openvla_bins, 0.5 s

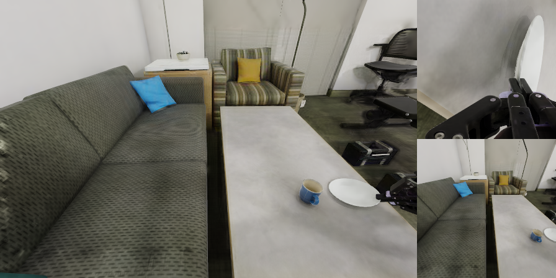R 567 193 545, -55 31 78, -52 -85 -4, 5. Camera 510, -1 -84 -54

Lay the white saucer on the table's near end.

75 154 73 129 77 101 0
